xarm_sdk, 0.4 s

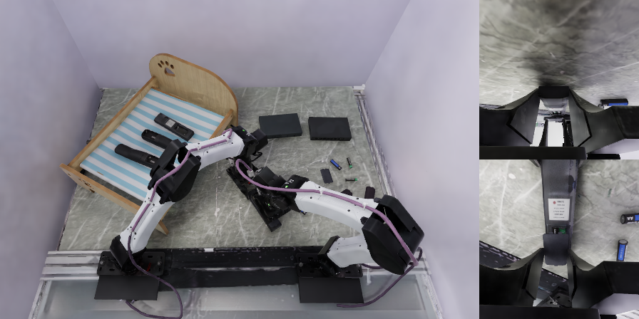R 150 -127 49, 23 18 -96, 54 -84 -3, 34. L 247 -70 15, -20 -13 -97, 52 -85 1, 41. Camera -168 -15 958, 50 -1 -86, 1 -100 2
right.set_servo_cartesian([149.9, -127.4, 48.8, -178.3, -16.8, 32.0])
right.set_gripper_position(332)
left.set_servo_cartesian([246.7, -69.5, 15.2, 179.7, 13.8, 31.5])
left.set_gripper_position(402)

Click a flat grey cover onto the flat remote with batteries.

right.set_servo_cartesian([156.5, -126.9, 54.0, -179.8, -18.5, 32.1])
right.set_gripper_position(0)
left.set_servo_cartesian([246.8, -69.4, 15.0, 179.7, 13.7, 31.5])
left.set_gripper_position(0)
